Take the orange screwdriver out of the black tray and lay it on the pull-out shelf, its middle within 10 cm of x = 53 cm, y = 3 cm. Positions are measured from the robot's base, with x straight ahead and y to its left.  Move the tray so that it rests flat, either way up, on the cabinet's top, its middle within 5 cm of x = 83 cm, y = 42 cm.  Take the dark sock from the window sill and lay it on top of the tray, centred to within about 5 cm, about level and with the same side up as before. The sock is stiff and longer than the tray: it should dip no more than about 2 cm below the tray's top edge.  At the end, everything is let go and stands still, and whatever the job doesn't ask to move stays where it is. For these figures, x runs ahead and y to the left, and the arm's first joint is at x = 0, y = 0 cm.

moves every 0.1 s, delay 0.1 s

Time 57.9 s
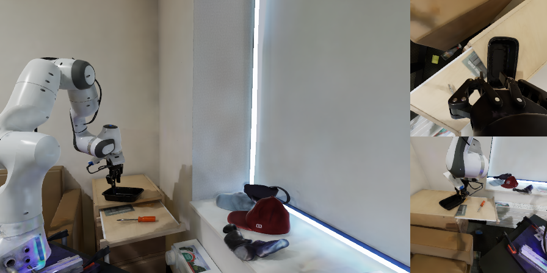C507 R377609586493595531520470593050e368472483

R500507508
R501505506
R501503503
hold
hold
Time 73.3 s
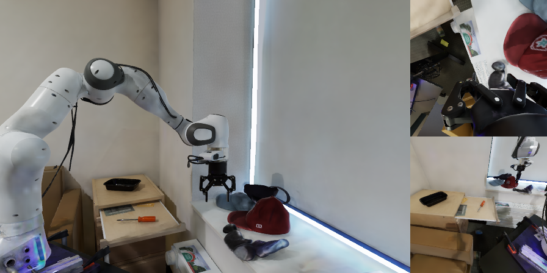C507 R513597491500599489600501506084e405481473

R535501505497506499500
R525499510498504499500
R518498512
R514497511
R513496510
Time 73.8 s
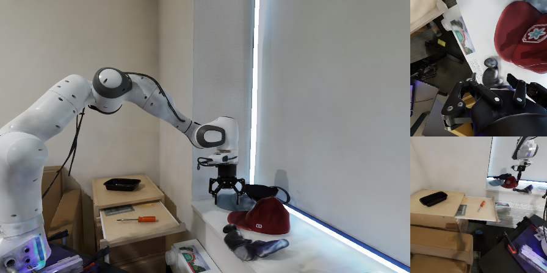C507 R520598489499599486600501502084e411488474

R513496509
R513496508
R513494508
R511493507
R507493506
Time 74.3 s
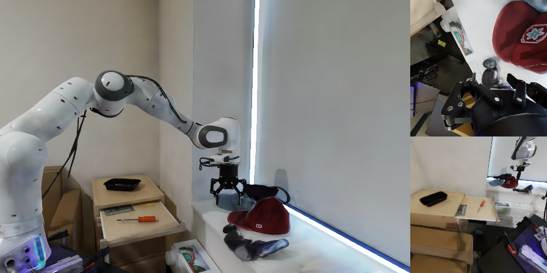C507 R522599491498599485600501499084e413490475

R504495503
R501497501
hold
hold
R498501499
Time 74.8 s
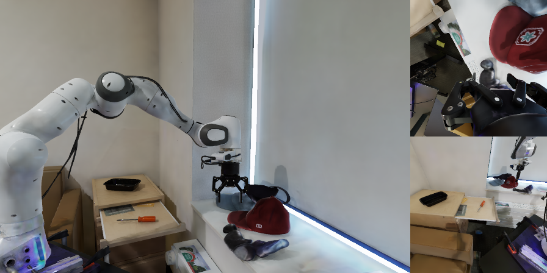C507 R524597492500599486600500500084e413491476

R498501500
R498501500
R498501500
R498501500
R498501500
R498500500
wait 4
R500513498
R500527495
R502543492501501500500
R505554490
R508555489500501499500
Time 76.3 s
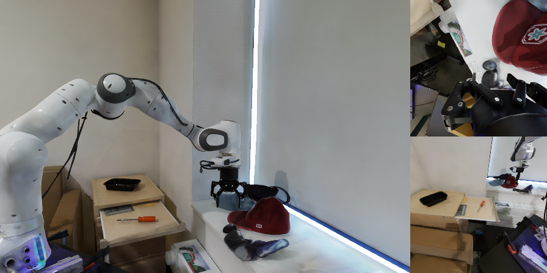C507 R522604490498599486600502498084e414493476

R509552489
R509540493
R510531496
R510522499501498498500
R511518501501498498500
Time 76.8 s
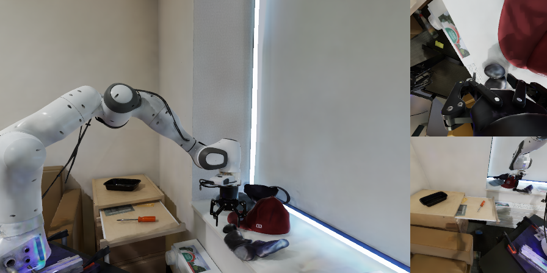C507 R521621486497599485600502495084e418501477

R510513501
R510509501501498498500
R511506501501498498500
R510504502501498498500
R510503502501498498460
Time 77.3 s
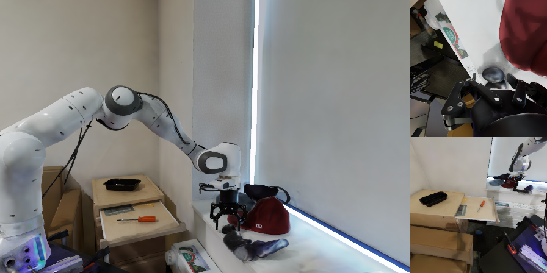C507 R521624486497599485600502495084e419503477

R510503502501498498460
R508503501501498499460
R506503500500498500460
R503502500500499500460
R501504500500499500460
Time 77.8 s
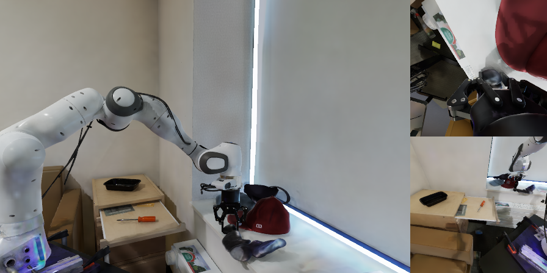C507 R524624487499599486600500497056e419503477

R499504500500500500460
R498503500500500500460
R498503500500500500460
R498503500
R498503500
R498503500
R498503500
R498503500
R499503500
R499503500
R498503500
R498503500
R498503500
R498503500
R498503500
R497488501
R495473502
R487454505500499500490
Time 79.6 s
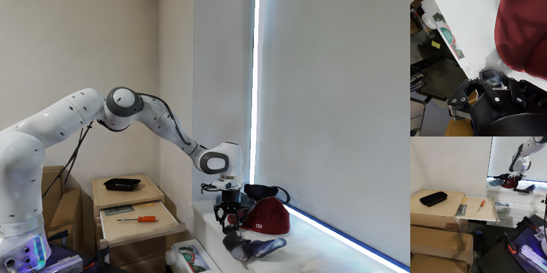C507 R525624487500599486600500498055e419502477

R478436506499497501490
R453432511499491502490
R429437514498485502490
R405453517498479503490
R391468518499475502490
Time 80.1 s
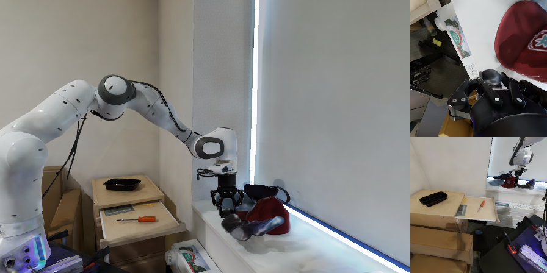C507 R519607493503599487600498508055e411491477

R384479516499472502490
R382483514499470502490
R383483512500469502490
R385482512501469502490
R386482512502468503490
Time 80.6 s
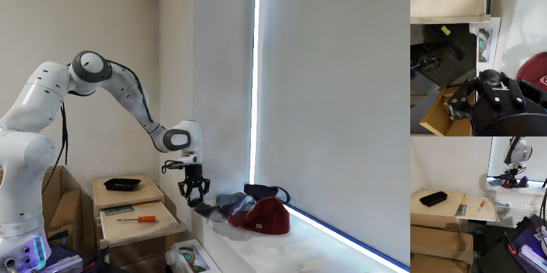C507 R485602504508599485590499543055e390471474

R387482512502468503490
R388483512502468503490
R389484513503468503490
R390486517503468503490
R392487521503468503490
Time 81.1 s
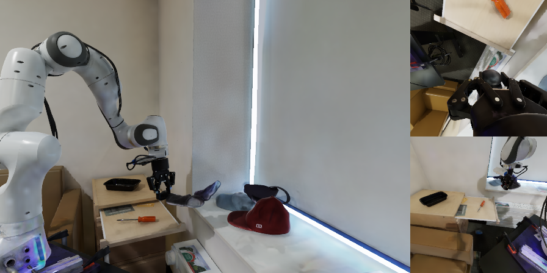C507 R450598514512599488564501576055e375458461

R397490528502468503490
R402492533502468502490
R411495539501468501490
R419497541501467501490
R429500545500466501490
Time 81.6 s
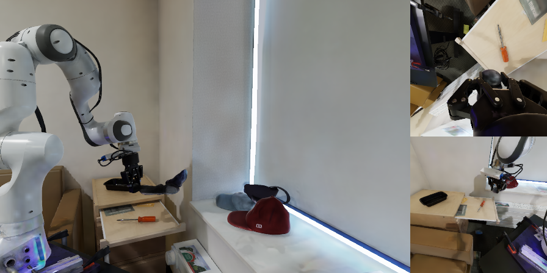C507 R416596529514599495528501596055e368454453

R437501549499465501490
R447504556498466500490
R454508562498466500490
R461512567497466499490
R466515570497466499490
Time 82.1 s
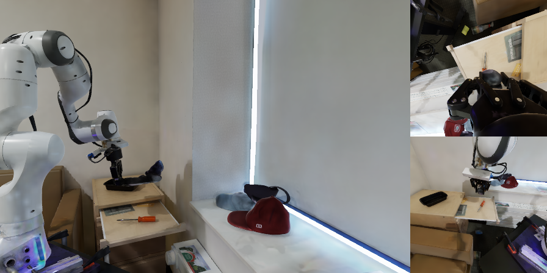C507 R393595551514599503483500599055e363457460

R472517573497466499490
R476517575496466498490
R480517577496466498490
R483517578495466498490
R483516579495467499490
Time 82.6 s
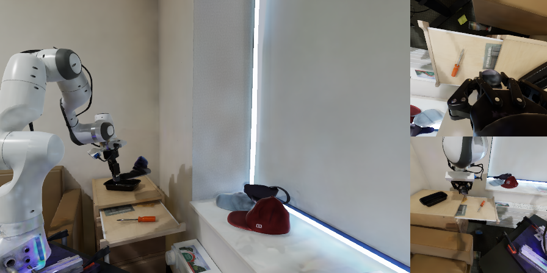C507 R380599580514599509442501582055e359467478

R483516581495467499490
R482516583496466499490
R481517586496466498490
R482525580496469498490
R483532574497472498490
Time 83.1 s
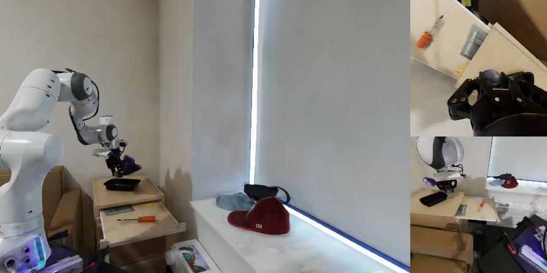C507 R372603609510599512413503550055e360485495

R487542555497479498490
R491549538498485498490
R495547522498490497490
R496540513498494497490
R497528508498496497490
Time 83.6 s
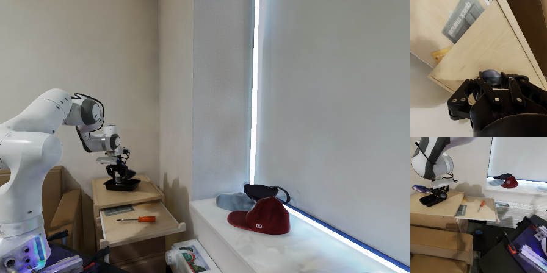C507 R368619625507599513405503530054e362507507

R496519506499497497490
R497509504499497497490
R497503502499497497490
R497499500499497497490
R496498499498497497490
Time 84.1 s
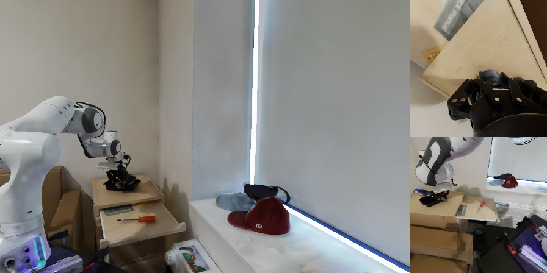C507 R368626627507599513404503529054e362515509

R496499498498498497490
R496499497498498497490
R497500497498498497490
R497500497
R498500498
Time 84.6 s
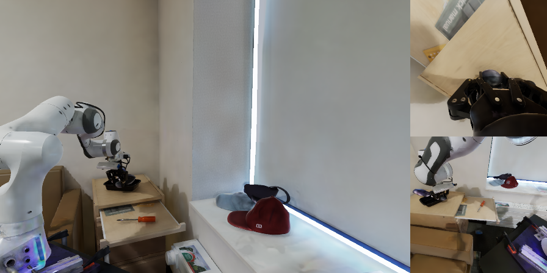C507 R368625628508599512404504527054e362515509

hold
hold
R503499500
R503499500
R502499500
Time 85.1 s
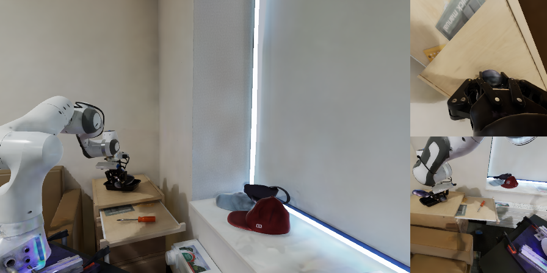C507 R367625627509599511404505526054e361515509

hold
hold
hold
hold
hold
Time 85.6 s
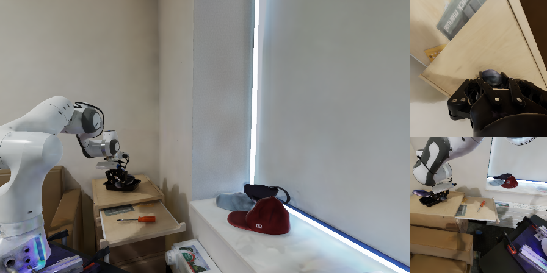C507 R367625627509599511404506527054e361515509

hold
hold
R500500499500500501536
R500500499500500501536
R500500499500500501536
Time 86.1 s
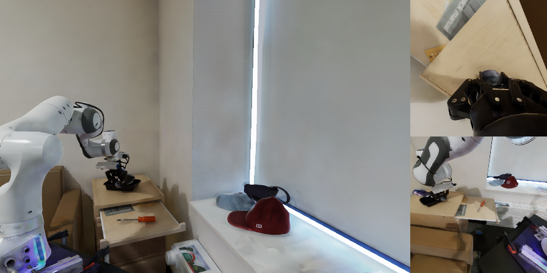C507 R367625627509599511404506527059e361515509

R500500499500500501527
R500500499500500501518
R500500499500500501508
hold
hold
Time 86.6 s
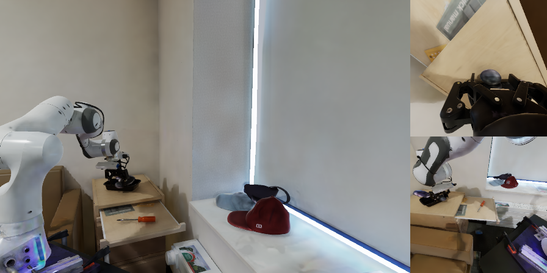C507 R367625627509599511404506527090e361515509

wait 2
R498500500
R498500500
R498500500
R497484498
R496469496
R494448489
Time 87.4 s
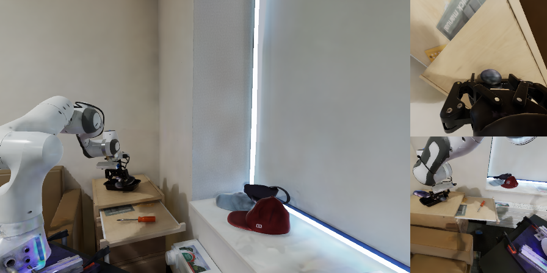C507 R367624628509599512404505527090e361514508

R493434481
R492428469
R491428459
R492442458
R494455459
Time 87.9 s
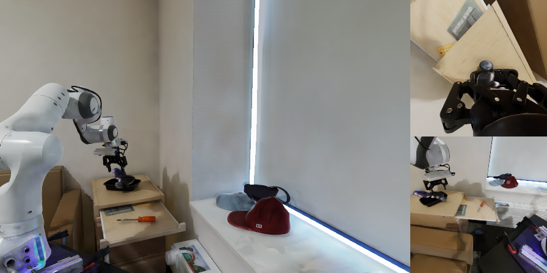C507 R365602625508599514404504527090e361498503

R496475468
R498489477
R499498484
R499501490
R499500494
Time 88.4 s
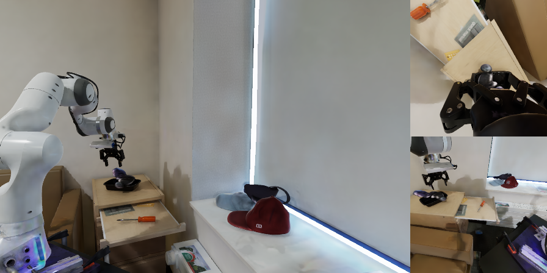C507 R364593617508599512404505526090e360487497

R499498496
R500496497
R500496498
R501497499
R501499500
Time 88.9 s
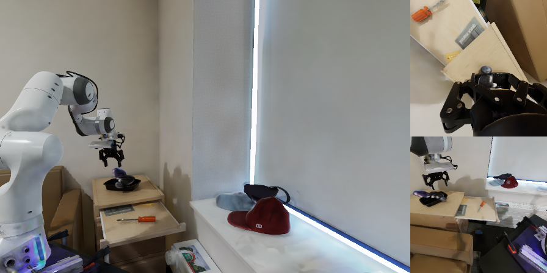C507 R364593616508599511404505526090e360486496

R501501501
R502502502
R501502502
R501501502
R500501502
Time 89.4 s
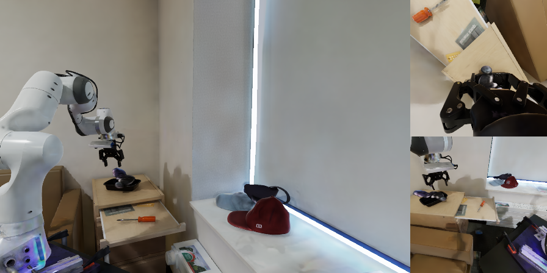C507 R364593615508599511404505527090e360485496

R500501502
R500501502
R500501502
R500501502
R500501502
R500501502
R500501502
R500501502
R500501502
R500501502
R500501502
R500501502
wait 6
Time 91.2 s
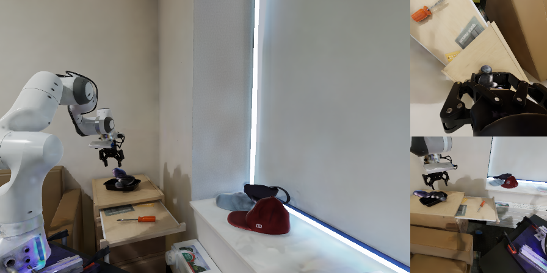C507 R364593616509599512404505527090e360486496

hold
hold
hold
hold
hold
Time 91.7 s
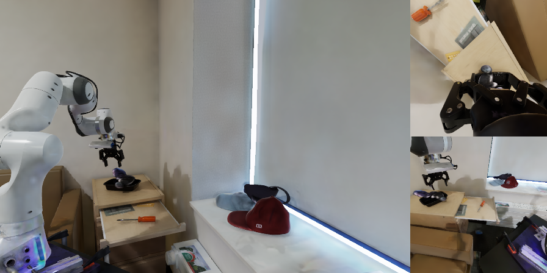C507 R364593616509599512404505527090e360486496

done
